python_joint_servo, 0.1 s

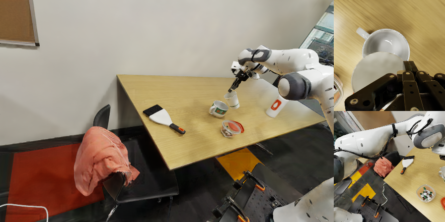R joints -31 59 -28 -56 33 119 100, 592 -570 213, 18 -3 -98, 34 -93 10, 3. Camera 287 632 671, 43 -70 -57, -69 -66 28
arm.servo_j([-0.532, 1.034, -0.481, -0.983, 0.577, 2.079, 1.746])
arm.gripper.move(0.003)

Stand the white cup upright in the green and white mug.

arm.servo_j([-0.530, 1.036, -0.490, -0.975, 0.578, 2.073, 1.747])
arm.gripper.move(0.000)
